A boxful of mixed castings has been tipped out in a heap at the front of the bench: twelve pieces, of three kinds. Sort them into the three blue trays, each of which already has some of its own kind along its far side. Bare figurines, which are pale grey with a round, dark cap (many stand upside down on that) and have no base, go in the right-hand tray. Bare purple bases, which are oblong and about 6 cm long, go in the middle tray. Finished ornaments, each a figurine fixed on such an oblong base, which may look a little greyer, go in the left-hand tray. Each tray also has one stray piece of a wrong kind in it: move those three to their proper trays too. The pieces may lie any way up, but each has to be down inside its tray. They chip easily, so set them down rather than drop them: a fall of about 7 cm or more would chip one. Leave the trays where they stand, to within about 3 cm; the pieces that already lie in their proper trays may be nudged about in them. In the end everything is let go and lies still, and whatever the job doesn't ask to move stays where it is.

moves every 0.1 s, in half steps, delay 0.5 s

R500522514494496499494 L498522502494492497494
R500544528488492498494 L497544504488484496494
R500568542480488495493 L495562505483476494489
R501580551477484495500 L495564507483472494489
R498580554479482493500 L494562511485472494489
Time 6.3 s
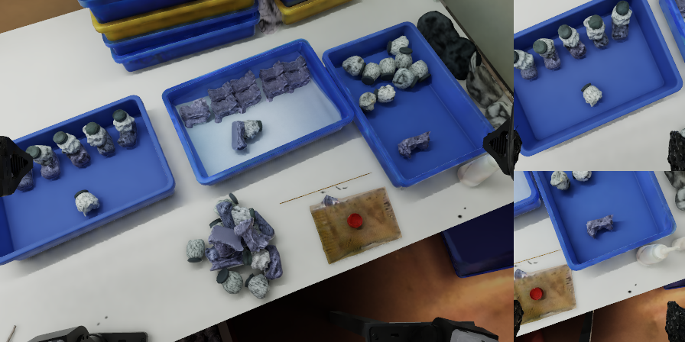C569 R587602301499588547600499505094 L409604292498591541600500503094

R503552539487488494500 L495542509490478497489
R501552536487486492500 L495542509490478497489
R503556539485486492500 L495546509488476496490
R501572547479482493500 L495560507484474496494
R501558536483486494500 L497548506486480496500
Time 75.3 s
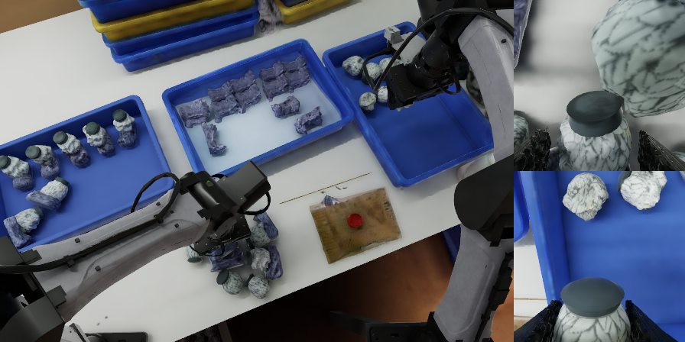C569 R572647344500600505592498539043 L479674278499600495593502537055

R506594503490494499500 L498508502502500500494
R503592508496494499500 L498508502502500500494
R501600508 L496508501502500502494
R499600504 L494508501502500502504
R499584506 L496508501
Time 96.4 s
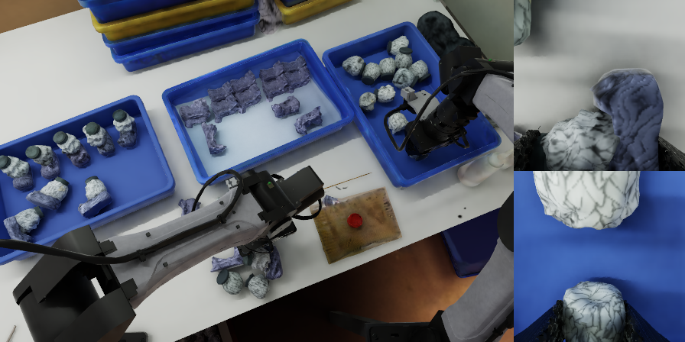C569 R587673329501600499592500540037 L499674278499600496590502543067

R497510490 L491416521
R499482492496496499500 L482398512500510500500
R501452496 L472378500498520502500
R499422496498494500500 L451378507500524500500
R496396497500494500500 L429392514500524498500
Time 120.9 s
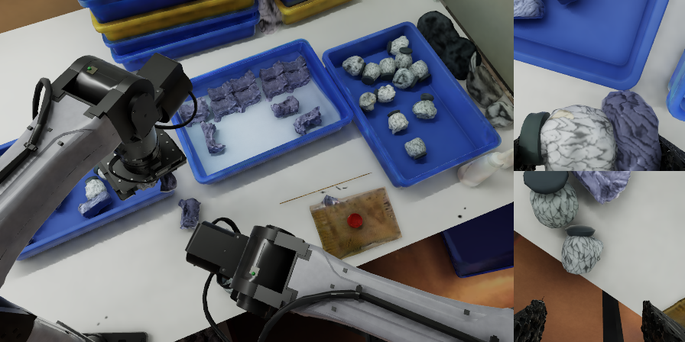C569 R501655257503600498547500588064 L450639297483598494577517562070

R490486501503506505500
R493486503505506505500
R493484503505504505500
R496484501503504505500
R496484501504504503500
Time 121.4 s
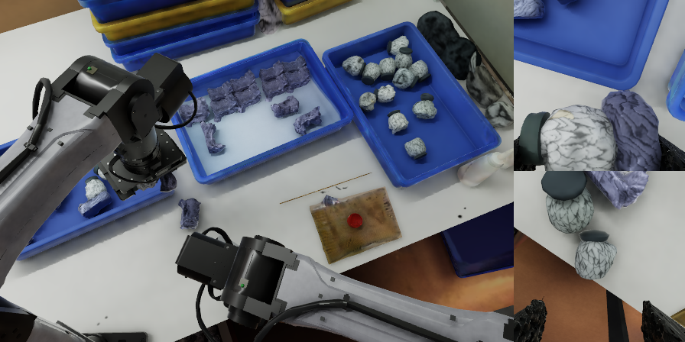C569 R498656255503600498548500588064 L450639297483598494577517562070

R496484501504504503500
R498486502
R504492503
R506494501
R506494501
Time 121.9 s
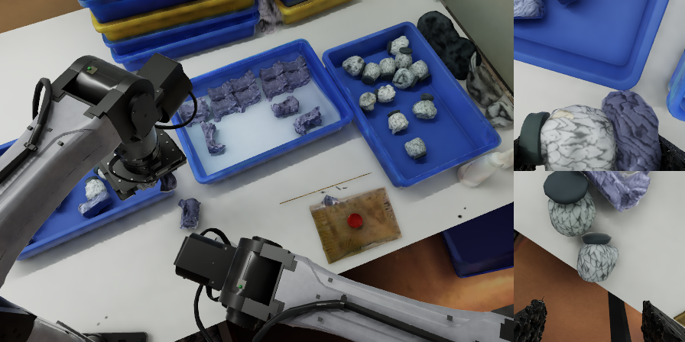C569 R498656255502600498549500587064 L450639297483598494577517562070

R506494501
R506494501
R506494501
R506496501
R504496503
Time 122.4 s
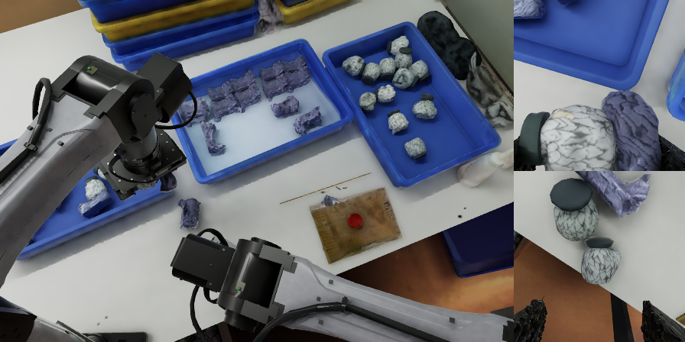C569 R497655255501600499550501587064 L450639296483598494577517562070

R502496502
R502496502
hold
hold
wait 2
R502526500500496500500 L478500511496494501500
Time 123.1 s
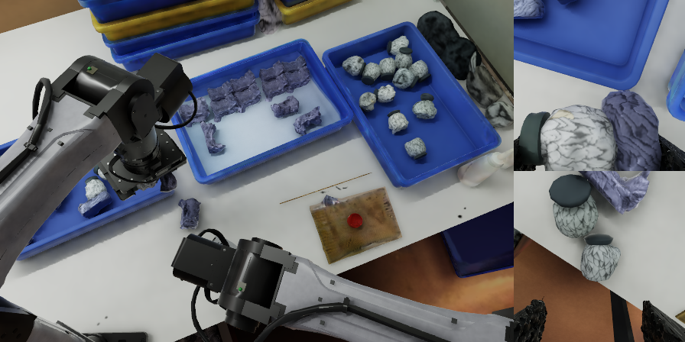C569 R497654254501600499550501587064 L450639296483598494577517562070

R504554501 L459502520492488503500
R504576501500494500500 L437504533492482501500
R500586502502494502500 L425502544496480499500
R489580505501494504500 L429498543500482498500
R485572506501496506500 L447520535494484499500
R485568506 L462544529488484500500
R490564503 L475552523488486500500
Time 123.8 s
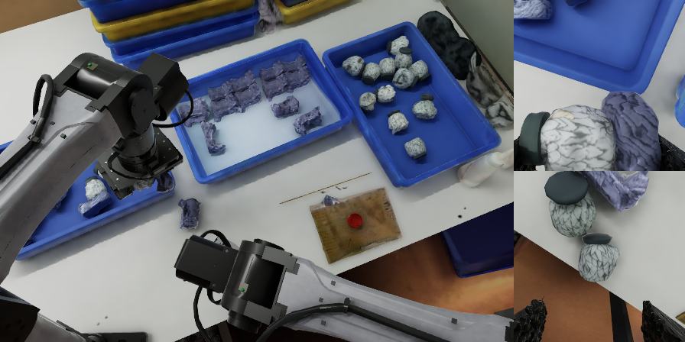C569 R499658254503600498550500587064 L445642298482598488572522566070

R494566501 L487562518490482501500
R496570499 L497566518496480499500
R500568498499496496500 L502566516498480500500
R500558498499496496494 L502572512500484498500
R500546498499496496494 L502570514505488497500
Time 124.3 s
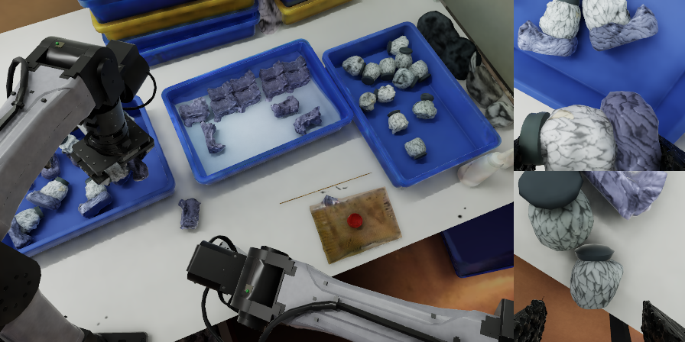C569 R499665254500600500549500587064 L433647303482596479562528573069

R502540500499498496489 L502558516507492497500
R504540499497498493489 L503546519509494495500
R507538497497498493489 L503530521509496495500
R507538497497498493489 L504516517508496497500
R507532497497498495489 L502508516507496497516
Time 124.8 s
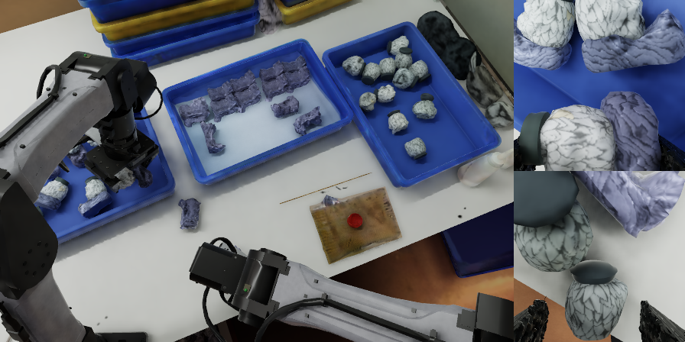C569 R498671255498600500549500587059 L432661302482593469555536576069

R502518498498498498489 L502506512505496497516
R508494497498498498489 L501504510505496497511
R512470500498498498494 L504506513505498497500
R514442500498498498494 L506480515507510493500
R516414500498498498494 L507454519510522489500
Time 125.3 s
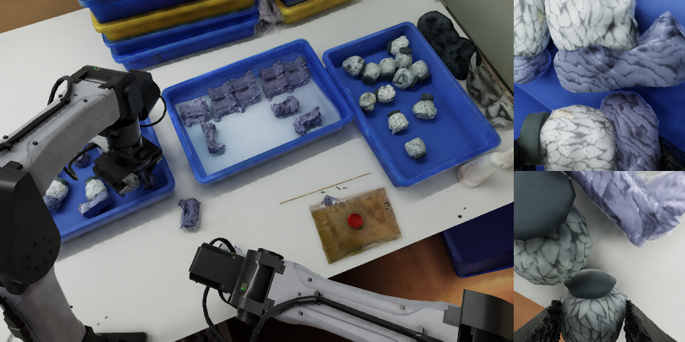C569 R498673255500600500548500588041 L432667303483594470554534577074

R521374507498498500504 L511422524512536486500
R522344515 L514392526515546482500
R546364531501498504500 L523384511515548482494
R571400538 L528386490512548484494
R591434541499496496500 L532400476508546485489
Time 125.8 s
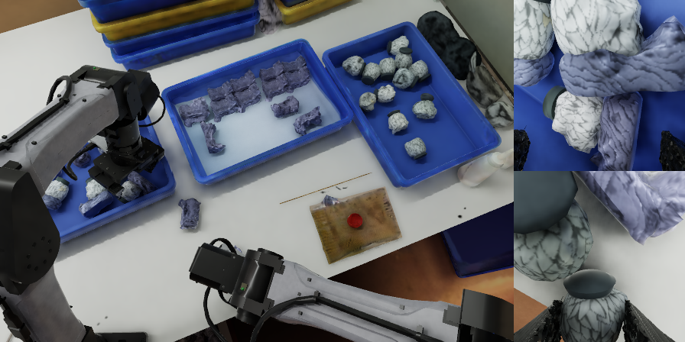C569 R499672254502600499547500588041 L432666303483594470555534576084

R595456544497494495500 L545422466506544487489
R595468542499492496500 L554440461508544487489
R593474541498490498500 L557452456508542485490
R563474523500490500500 L540462461506530489493
R555474522500490500500 L546472462510532485500
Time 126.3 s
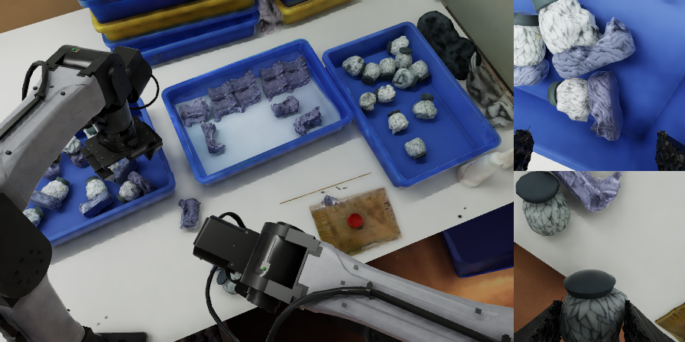C569 R504653262499600500547500588041 L435653307486597481574523563076

R555476522500492500500 L558478460512538484500
R550476515500492502500 L554480463512536486500
R540476506 L562482472517538482500
R521474493 L555488480517534482500
R512474488 L549494479515532482500
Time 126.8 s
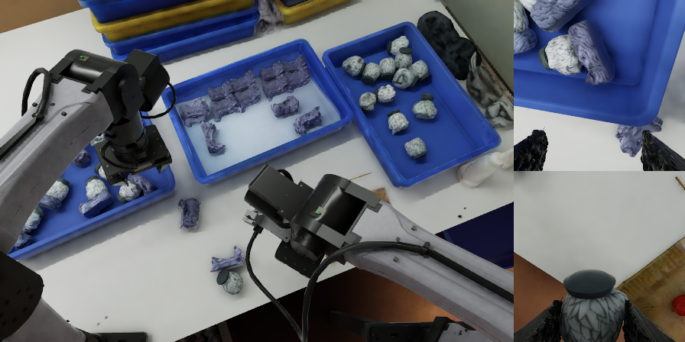C569 R518652272501600499546500589041 L443649301488598484587518546061

R512476488 L544490486516528484500
R510476487 L541490494516524484500
R510476487 L535490497516520484500
R510478487 L531490498514518486500
R507486491 L528490500514518486500
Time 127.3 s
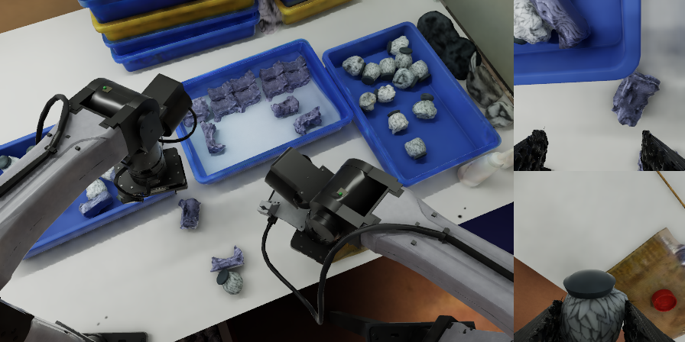C569 R523653276501600499543500590041 L452650292490599487595514527061

R503494494 L528488500514518486500
L526488500514516486500
L526486500514516486500
L524484501514514488500
R497500504 L522480503512512488500
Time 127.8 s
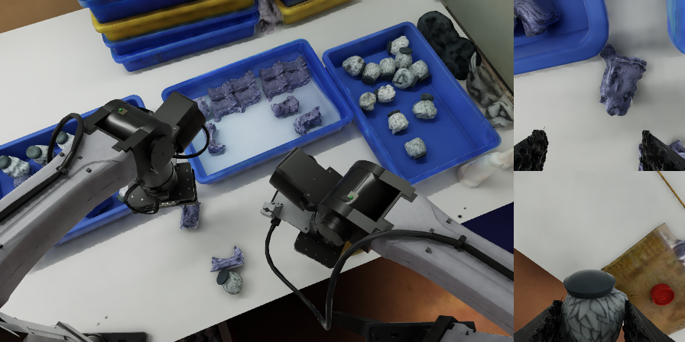C569 R524649274500600500543500590041 L456653290492599490598510518061

R497500504 L517478506512510490500
R497500504 L515478506512508490500
R495500503 L513478506512506490500
R496500501 L513478506512506490500
R497500504 L511480506509506491500
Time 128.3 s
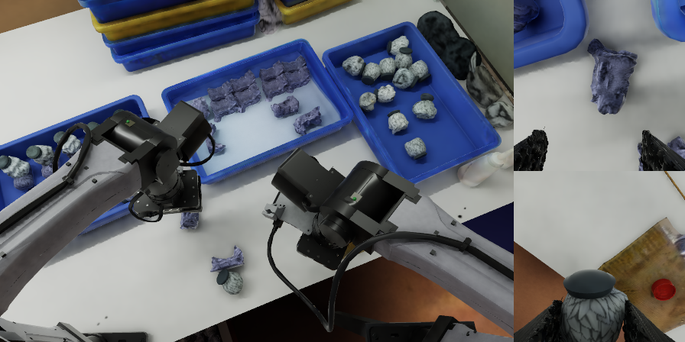C569 R525649274501600499543500590041 L458655288493599491599508512061

R497500504 L510488503505504495500
R497500504 L506498503
R496500501
R496500501
hold
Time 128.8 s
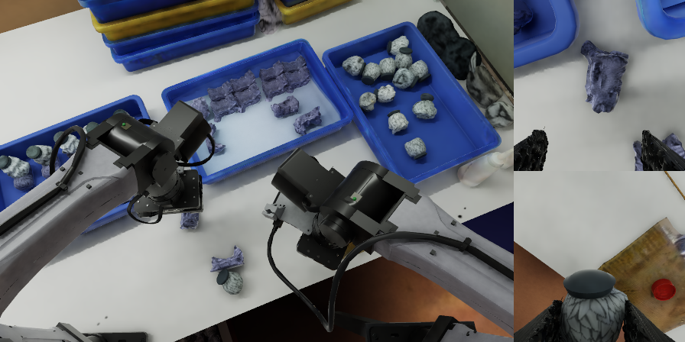C569 R525649274501600499543500590041 L460652289497600496599503510061

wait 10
R522500519500502500500 L500520502
R542500534500504500500 L502542502
R562502549 L500562500
R571502553500502500500 L497580493
R574502549500500500500 L497586495
R554502532 L500564500
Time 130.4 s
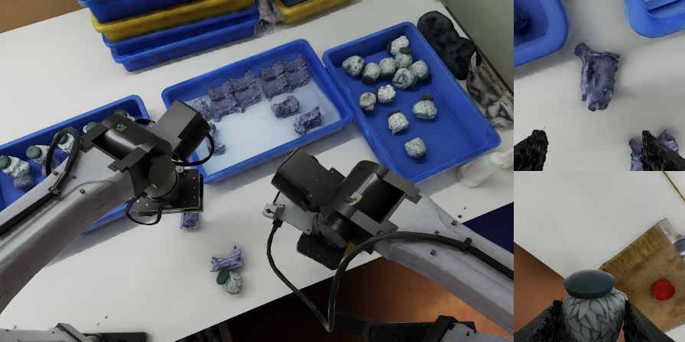C569 R525649274501600499543500590041 L460652289498600497600502509061

R554502530 L500550502
R558502534500494498500 L500542502
R570502544500496498500 L497546495
R555502536 L493542493
R551502538500496500500 L493538491
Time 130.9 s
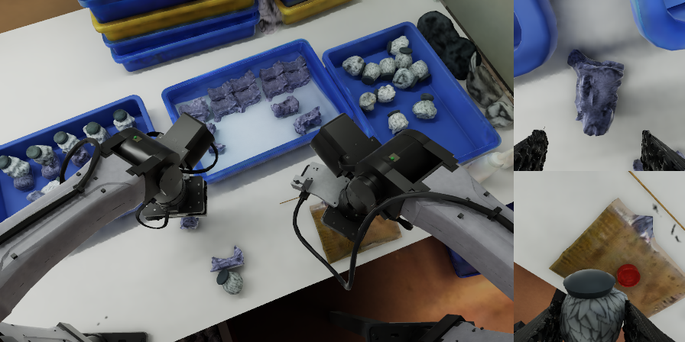C569 R538649286501600499550500587041 L461664289498600495600503509061

R555502542 L493536493
R568502550500498500500 L493538491
R555502540 L491534489
R551504538 L491534489
R555504540498496498500 L491534489
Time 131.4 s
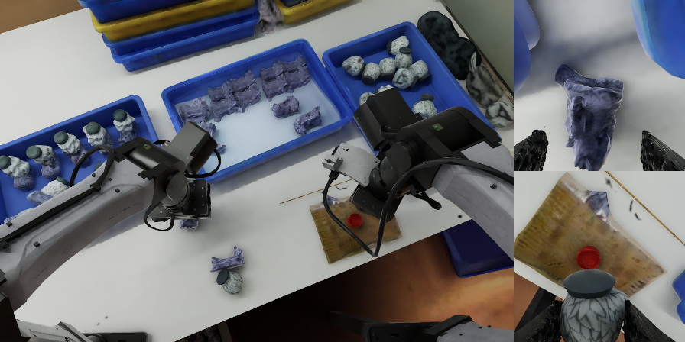C569 R549649293501600500551500586041 L461669290499600497600501509061

R566504548 L490538488
R556504534 L490534486
R554504532496498499500 L490526488497500504494
R558504532 L490518488497500504494
R569504542496498499500 L490516488497500504489
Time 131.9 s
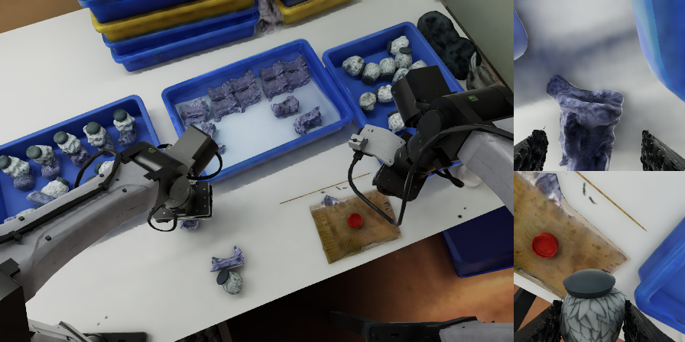C569 R560649303500600501552499585041 L462673291500600498600500509061

R557506524494500499500 L488516486497500504489
R553506522492498499500 L488516486495500503489
R555504524490498499500 L490512488495500503489
R566504534490500499500 L493506493497500504489
R556508516490500499500 L493506493497500504489
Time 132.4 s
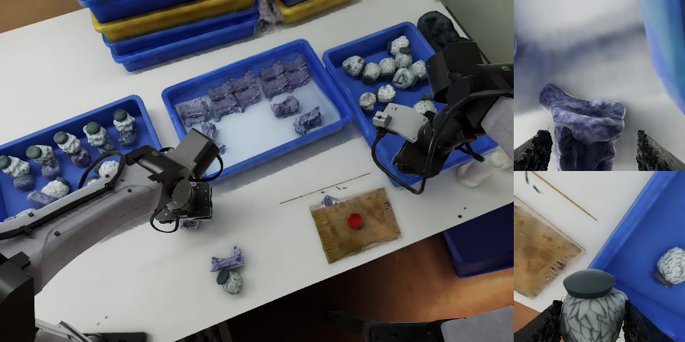C569 R571649312500600503555498584041 L462675291500600498600500509054

R555510512488500500500 L493506493498500502489
R555508514488498500500 L495506493498500502489
R567506530490500501500 L495504493498500502494
R555510514488500500500 L495504493498500502494
R551522507486500502500 L495504493498500502494
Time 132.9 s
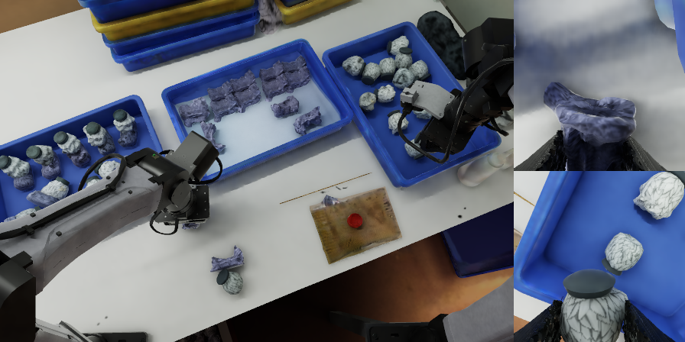C569 R583649323501600505557496582041 L461676290499600497600501509035

R549532509486500502500 L495504493498500502504
R558540520486500502500 L495504493
R546534506488502502500 L495504493
R529552492488502502500 L495488493
R511570481488500502500 L495474493
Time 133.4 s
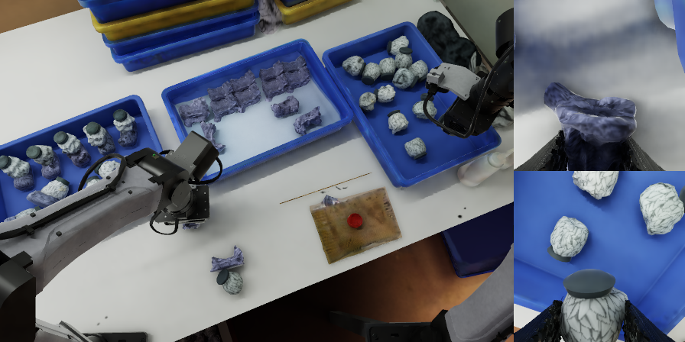C569 R596649332502600505559495580041 L461676290499600497600501509033

R506592485488502502500 L495460493
R506606489490502503500 L495430495
R507608495494502501500 L496402497
R507588495 L507380511502494498500
R507568495 L513370520507490497500
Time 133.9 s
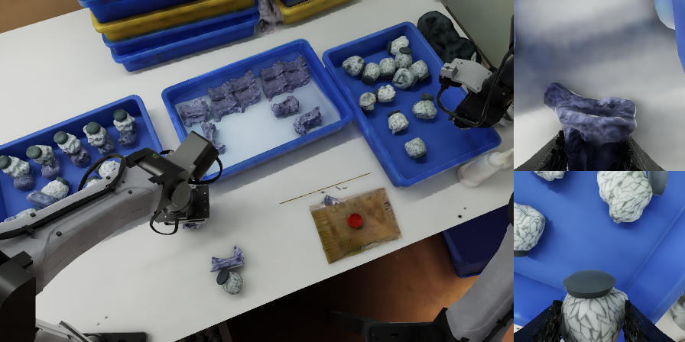C569 R604654337502600504561496579041 L461676290499600497600501509033

R507550495 L511376520504488499500
R505538491 L508386513502486498500
R504534486494502501500 L505392509500486500500
R503530482492502501517 L498422498498488502500
R501530480492502503517 L495450491498492502500
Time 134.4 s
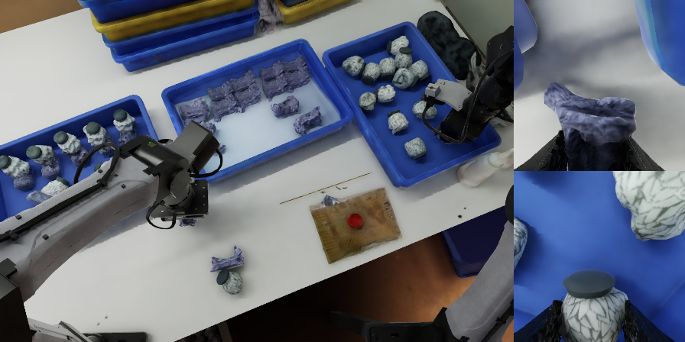C569 R604670337501600500561499579041 L462666292498600496600502510033

R501530478490500503511 L492476485495494503500
R501528478490500503500 L494480487496496501500
R501496480492502503500 L497480492
R500460484493502503500 L499480494
R496424487497502504500 L500480498
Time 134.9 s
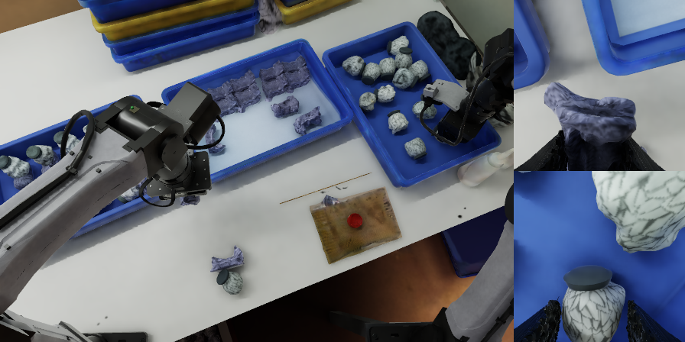C569 R605671339502600503561496579056 L465651296500600499599500515033

R491396489499500506500 L502482500
R488384488499500506500 L504488503
R486400482499500506500 L502492500
R463418464499502508506 L502494500
R439432445497502510506 L502494500
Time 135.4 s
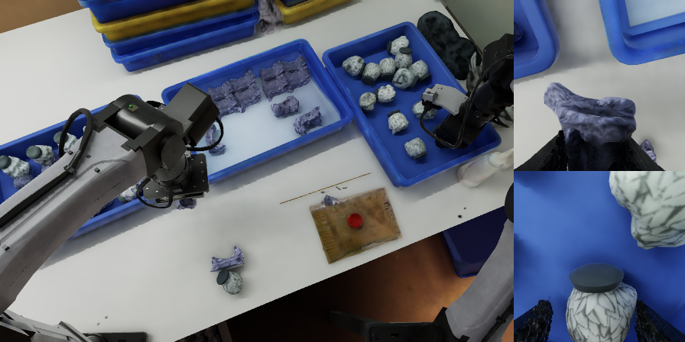C569 R605671336501600500562500579056 L464650294498600496599502516033

R418428436501502510500 L502494500
R430426452505502509500 L502494500
R421436457509502507500 L502494500
R420454454509502509500 L502494500
R413466445507504509500 L502496502
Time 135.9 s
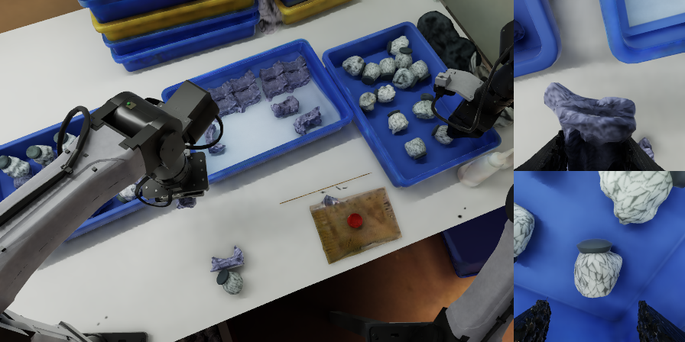C569 R605661334500600498563502578061 L464649294498600496599502517033

R426464467511504508500
R427460475515504508500
R425462471515506508500
R415466460513506508500
R426464469515504508500
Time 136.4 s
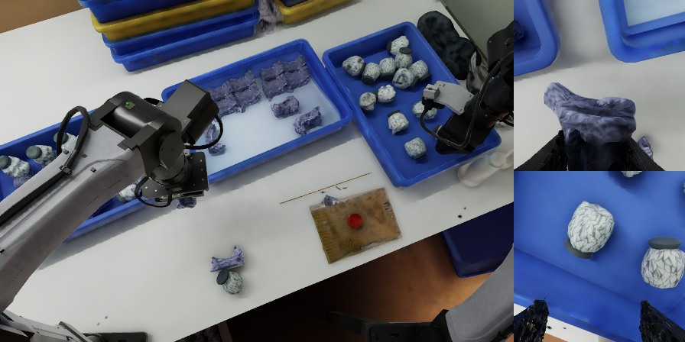C569 R592656323497600494562506578061 L464648294499600497599501517033

R425464471515504508500
R426468467515506510500
R417470458513506510500
R426470465513506510500
R426468467513506510500
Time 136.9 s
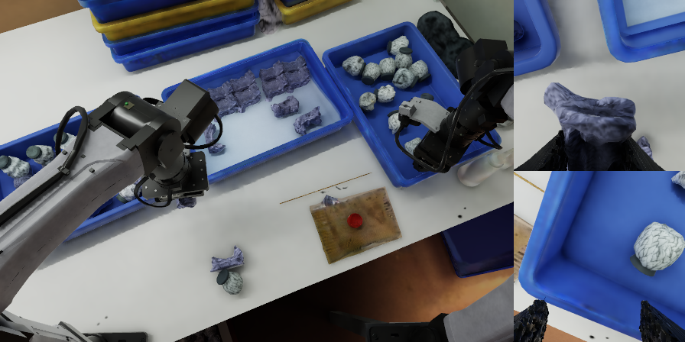C569 R579655314496600495562506579061 L464648294499600497599501517033

R424470465513508510500
R417474456510508512500
R428472464510506512500
R430472464510508512500
R427474461510508512500
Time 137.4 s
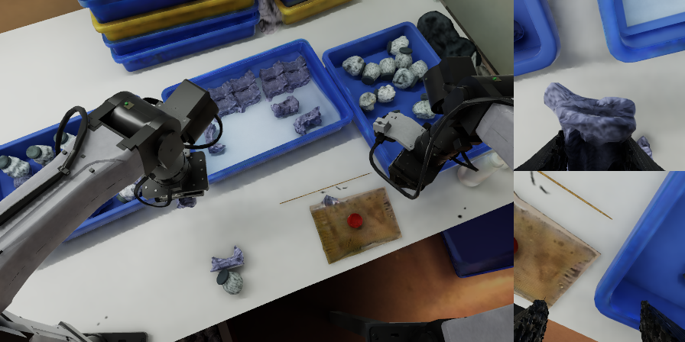C569 R567654307495600497562505578062 L464648294499600497599501517033

R416476454510508512500
R429474462510506512500
R430474464510508514500
R429476462508510513500
R420476452508510513500
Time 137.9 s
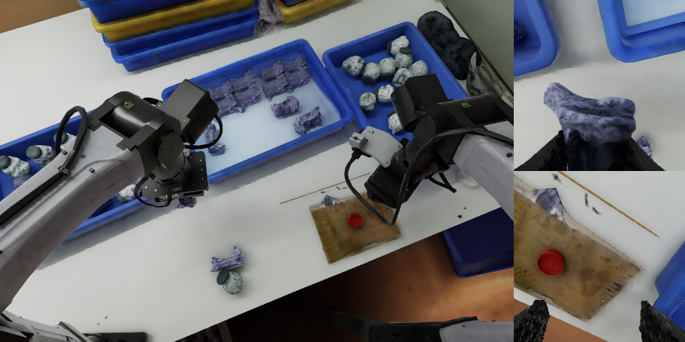C569 R556654299493600498562505578062 L464648294499600497599501517033

R429476460508508513500
R431476460508510513500
R429476460508510515500
R420476452508510515500
R433476460508508513500
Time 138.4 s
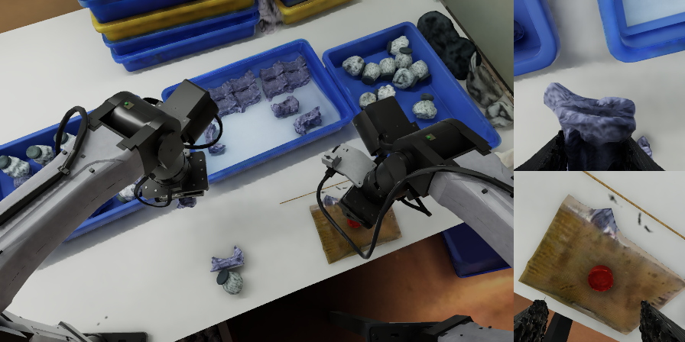C569 R541654290492600500562505578062 L464648294499600497599501517033

R435476462508510513500
R431476460508510513500
R424476455508510513500
R437476463508508513500
R436476467508510513500
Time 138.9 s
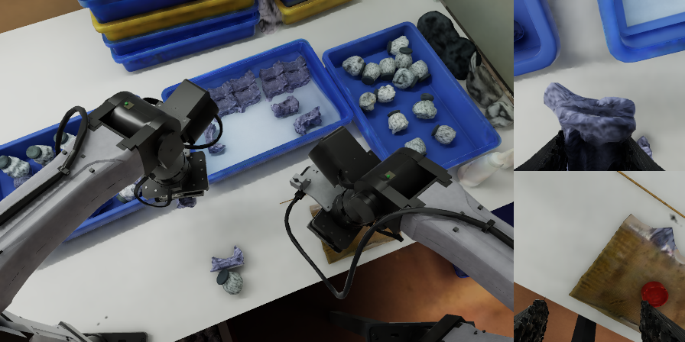C569 R529654281490599500562506578062 L464648294499600497599501517033

R430478468508510513500
R418478462508510513500
R427478472509508511500
R424478477508510513500
R424476479508510513500
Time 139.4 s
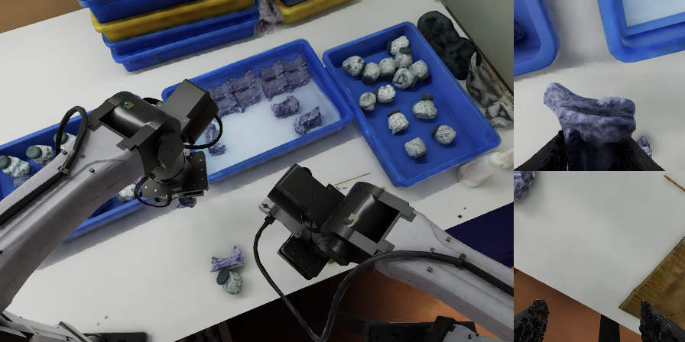C569 R516653271487599501563508578062 L464648294499600497599501517033

R421476475508510513500
R424476477508508513500
R441476488508508513500
R450478493508508513500
R454478496509506511500
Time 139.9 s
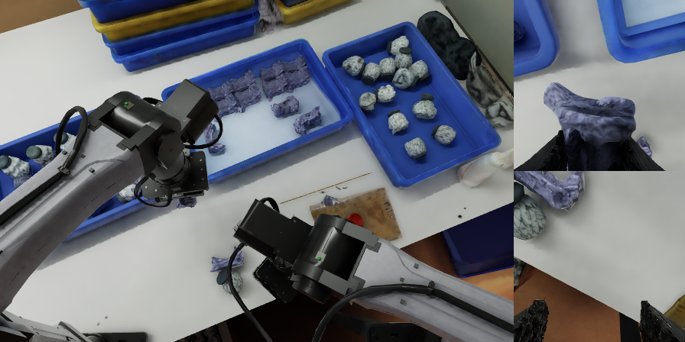C569 R505654262485599501563509577062 L464648294499600497599501517033

R454478496509506511500
R454478496508504513500
R458478496508504513500
R460478498508504513500
R460478498509502511500
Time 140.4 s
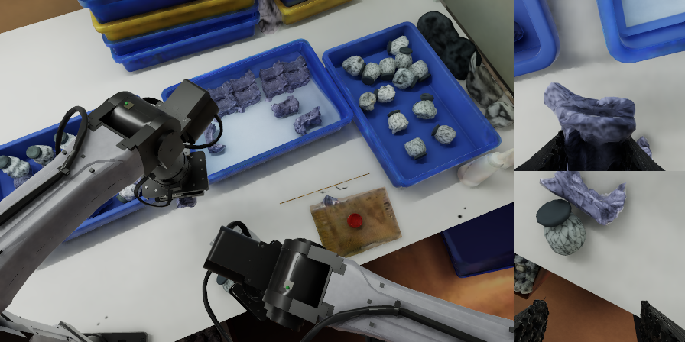C569 R498655257484599502565509576062 L464648294499600497599501517033

R460476498509502511500
R464474501509502511500
R469474504507502511500
R473474506507502511500
R475474507507502511500
